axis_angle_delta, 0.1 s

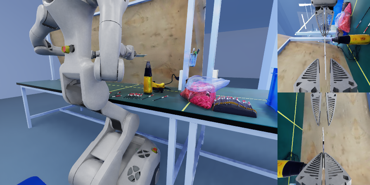R 512 5 343, 97 22 -1, 1 -1 100, 5. L 546 149 345, 60 -80 0, -1 0 -100, 41. Camera -435 -601 253, 84 50 -20, 51 -86 0

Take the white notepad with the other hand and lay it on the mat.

right position: 0.0 0.1 0.2; rotation: 0.08 -0.96 0.28 0.4; gripper: 0.0
left position: 0.0 0.0 0.0; rotation: -0.13 -0.29 -0.95 0.1; gripper: 4.0
